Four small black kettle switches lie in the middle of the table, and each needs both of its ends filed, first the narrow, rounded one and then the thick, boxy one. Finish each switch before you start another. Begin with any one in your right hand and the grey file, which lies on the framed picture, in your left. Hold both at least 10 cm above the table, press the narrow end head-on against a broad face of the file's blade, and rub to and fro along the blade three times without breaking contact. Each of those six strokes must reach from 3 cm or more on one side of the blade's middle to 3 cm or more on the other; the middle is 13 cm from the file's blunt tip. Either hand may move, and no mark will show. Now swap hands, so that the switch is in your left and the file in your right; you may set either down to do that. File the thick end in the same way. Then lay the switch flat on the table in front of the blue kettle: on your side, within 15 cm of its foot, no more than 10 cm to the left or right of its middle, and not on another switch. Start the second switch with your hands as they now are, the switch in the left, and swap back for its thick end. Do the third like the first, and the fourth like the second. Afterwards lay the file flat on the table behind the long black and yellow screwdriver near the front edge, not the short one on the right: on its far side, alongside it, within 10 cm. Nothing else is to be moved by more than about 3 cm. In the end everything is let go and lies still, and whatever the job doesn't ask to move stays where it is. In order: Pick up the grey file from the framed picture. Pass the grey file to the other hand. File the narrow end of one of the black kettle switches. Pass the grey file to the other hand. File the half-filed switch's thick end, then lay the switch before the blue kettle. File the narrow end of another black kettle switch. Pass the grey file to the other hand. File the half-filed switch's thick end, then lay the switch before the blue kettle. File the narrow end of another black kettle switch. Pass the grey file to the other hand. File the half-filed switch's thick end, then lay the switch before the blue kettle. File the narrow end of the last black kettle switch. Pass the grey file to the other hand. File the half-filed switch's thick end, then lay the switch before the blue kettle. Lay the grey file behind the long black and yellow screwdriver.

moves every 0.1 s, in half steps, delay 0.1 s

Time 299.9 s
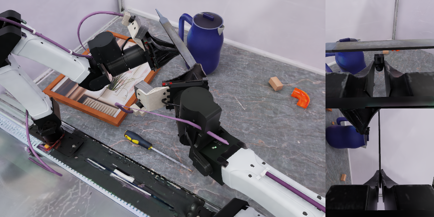C551 R514600369492499600499400499004 L507611401591475532534502406018

L490476506501496490490
L492478507501496490490
L494482506501496493490
L493486504
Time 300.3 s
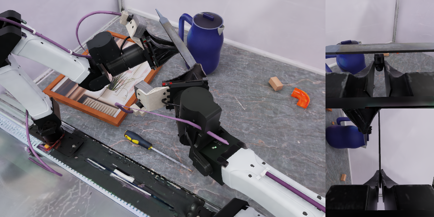C551 R514600369492499600499400499004 L507609401590472533534501406018

L497492502
L498496501
hold
hold
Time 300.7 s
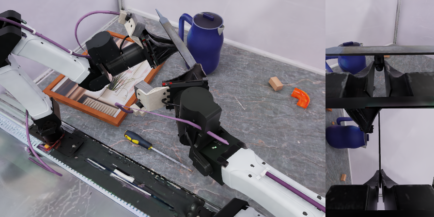C551 R514600369492499600499400499004 L506608402589471534536500407018

hold
L497490499
L495484498
L492474498
L492470498
L496480500
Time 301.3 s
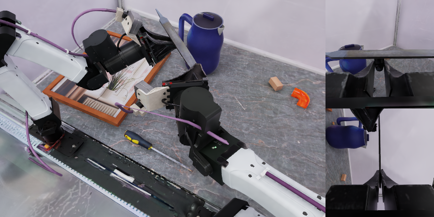C551 R514600369492499600500400499004 L505605401589469534536500407018

L503488501
L505490502
L508490502
L507488501
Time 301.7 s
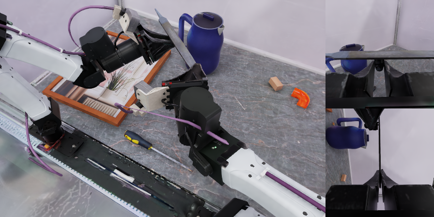C551 R514600369492499600500400499004 L504604401589470535536500407018

L509486500
L509486500
L507484501
L506490499
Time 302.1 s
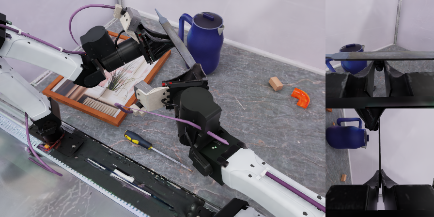C551 R514600369492499600500400499004 L504604402589471535536500407018

L503490498
L502490499
L499490498
L499490498
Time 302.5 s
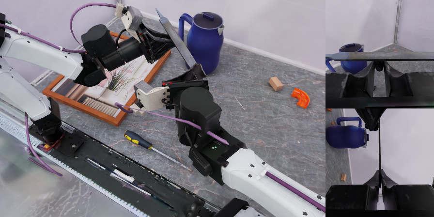C551 R514600369492499600500400499004 L505604402590472535536500407018

L499490498
L499490498
L499490498
L500490500
L499492498
L499492498
L499492498
L499492498
L498494501
L498494501
L498494501
L499494498
L499494498
L500494500
L500496500
L500496500
hold
R500504500
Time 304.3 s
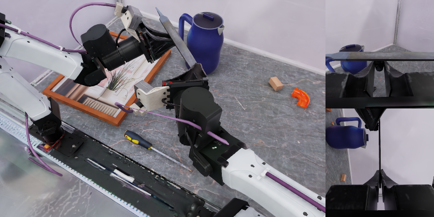C551 R514599369492498600500400498004 L505603402589471535536500407018

R500504500
R498504501 L500498500505498502490
R500504500 L497498499511498503490
R498504501 L505498477515502506490
R498504501 L511498457517508506490
R498504501 L519498430516516505490
R498504501 L524500407514524504490
R498504501 L521502415509524504490
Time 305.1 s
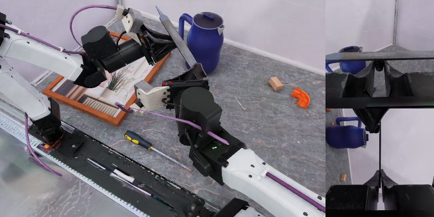C551 R514599369493498600500400498004 L506603397590471531534504406018

R498504501 L520502411506526503490
R498504501 L517502406506528503490
R498506501 L515502412505528502490
R498504501 L513502408498530501490
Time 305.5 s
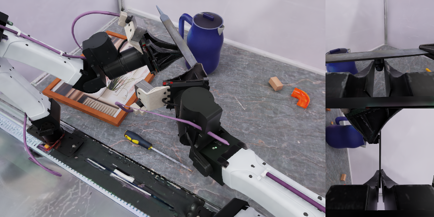C551 R514599369493498600500400498004 L509603386593471522525505403018

R497504502 L511500412488532500490
R497504502 L507500434480528497490
R497504502 L502498462475522496490
R497502502 L495496512481508495490
